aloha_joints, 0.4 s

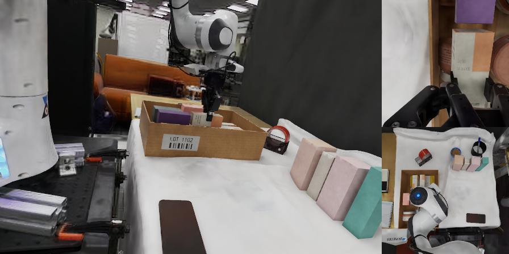R joints 16 22 13 -125 -12 147 36, 488 273 147, 1 -2 -100, -1 100 -2, 36. Camera 183 -450 347, 31 90 -31, 95 -27 19
[0.286, 0.389, 0.224, -2.183, -0.214, 2.563, 0.634, 0.40]

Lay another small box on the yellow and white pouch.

[0.270, 0.638, 0.208, -1.719, -0.200, 2.349, 0.539, 0.00]
